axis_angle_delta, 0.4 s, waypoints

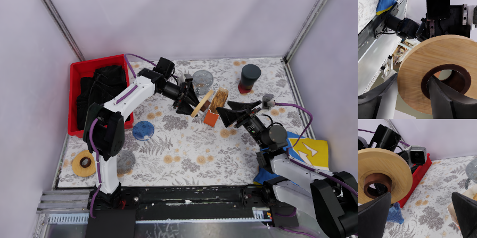R 292 -138 244, 78 57 25, 61 -61 -51, 86. L 283 -32 235, -30 -89 -35, 18 -41 89, 41. Camera -110 27 892, 48 1 -88, -1 -100 -2

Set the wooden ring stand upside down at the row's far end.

right position: -2.7 2.7 2.7; rotation: 0.95 0.00 0.31 11.8; gripper: 8.7
left position: 0.2 0.3 2.1; rotation: -0.95 0.11 -0.30 4.4; gripper: 0.0
